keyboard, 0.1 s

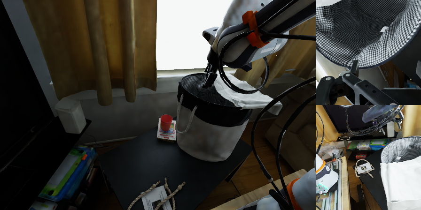R 228 317 593, -4 93 37, -25 35 -90, 88. Camera 859, 4 62 78, 100 -6 0

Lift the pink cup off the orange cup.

> a13 f1 w3 e1 x1
